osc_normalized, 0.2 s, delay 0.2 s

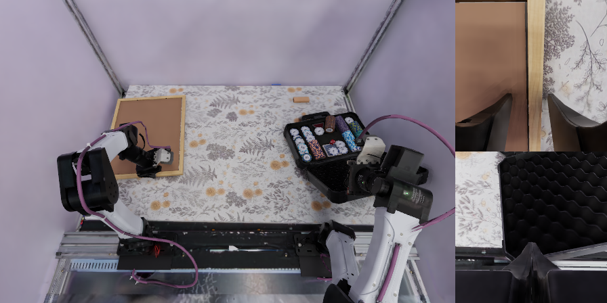R 149 -336 214, 63 1 -77, 1 -100 0, 0. L 276 320 28, 4 -43 -90, -100 -7 -1, 41. Camera -121 11 854, 51 2 -86, 0 -100 -2

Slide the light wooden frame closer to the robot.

[0.000, 0.000, 0.000, 0.000, 0.000, 0.000, 1.00, -0.007, -0.001, -0.002, -0.002, 0.001, 0.005, 1.00]
